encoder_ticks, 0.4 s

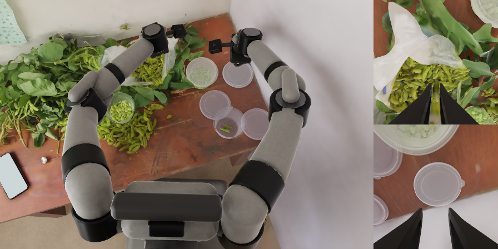R joints -70 24 -81 -54 8 19 -61, 547 -204 123, 1 -1 -100, 100 -1 1, 33. L joints -53 13 -51 -70 -16 61 -67, 562 81 133, 8 -6 -100, -92 -39 -4, 10. Camera -27 -28 1186, 29 0 -96, 3 -100 1
1248,2323,1130,1434,2143,2265,1351,33,1450,2190,1466,1253,1863,2745,1286,10

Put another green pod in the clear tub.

1248,2323,1130,1434,2143,2265,1351,34,1433,2225,1429,1171,1884,2778,1274,9
